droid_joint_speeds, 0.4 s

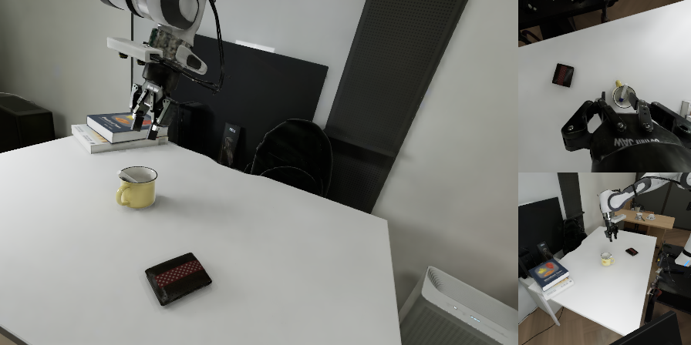R joints 7 26 5 -97 6 108 25, 576 151 232, -29 8 -95, 26 97 1, 58. Camera 89 -287 478, 87 26 -43, 37 -91 20

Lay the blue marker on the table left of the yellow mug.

[0.04, 0.32, 0.01, 0.33, 0.01, -0.04, 0.08, 0.34]
